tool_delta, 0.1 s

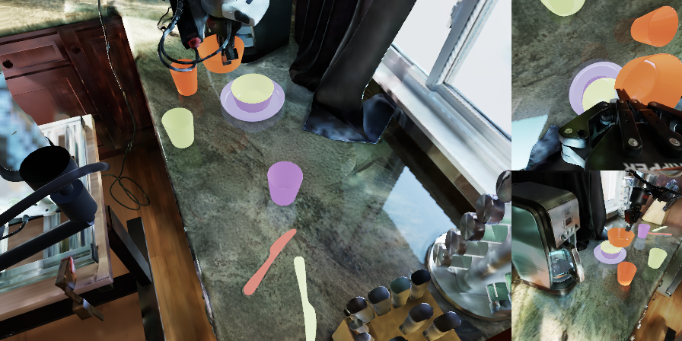R -75 501 715, -6 97 26, -29 -26 92, 2. Camera 679, -1 80 60, 100 1 0

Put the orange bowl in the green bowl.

R455475513501504497498
